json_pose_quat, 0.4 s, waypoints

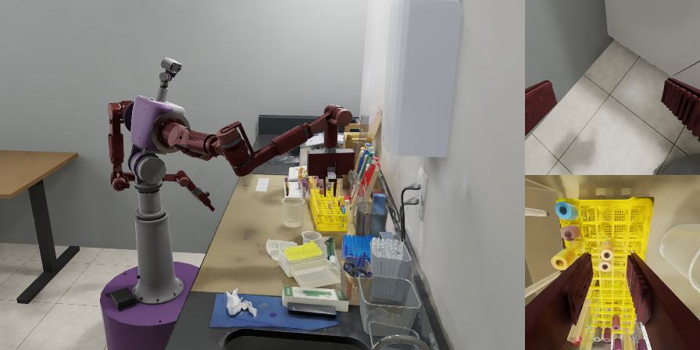R 387 -798 128, 3 0 -100, -83 56 -3, 28. L 514 405 -398, 58 1 -81, -2 -100 -2, 92. Base. Head -42 33. Camera -692 -1941 762, 53 77 -34, 82 -57 0
{"right": {"position": [0.387, -0.798, 0.128], "rotation": [0.015, -0.471, 0.882, -0.008], "gripper": 0.028}, "left": {"position": [0.514, 0.405, -0.398], "rotation": [0.008, -0.952, 0.015, -0.305], "gripper": 0.092}, "base": [0.000, 0.000, 0.000], "head": [-0.731, 0.576]}

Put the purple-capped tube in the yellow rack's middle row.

{"right": {"position": [0.377, -0.748, 0.165], "rotation": [0.017, -0.475, 0.880, -0.010]}, "left": {"rotation": [0.008, -0.952, 0.014, -0.305]}, "head": [-0.729, 0.574]}
